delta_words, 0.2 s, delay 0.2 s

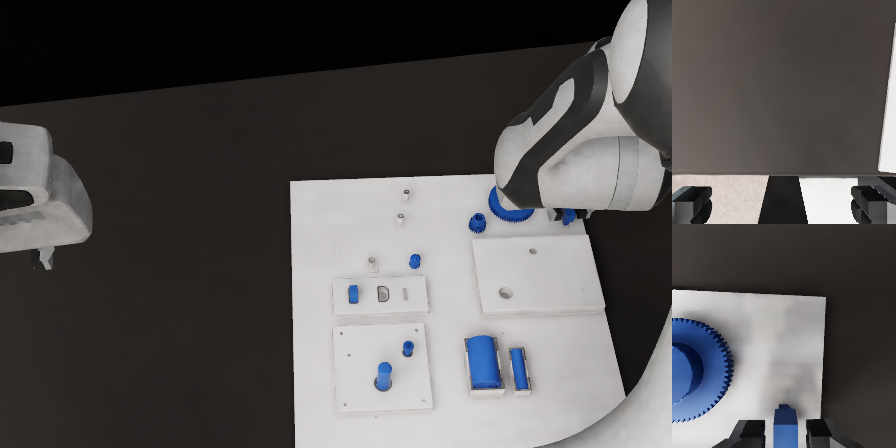R 301 933 649, 0 100 -1, 99 0 10, 23. L -304 655 399, 0 100 -2, 99 0 16, 78. Camera 963, 0 83 56, 100 0 0

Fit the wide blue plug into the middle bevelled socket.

R down 1 tipaway 0 close 10
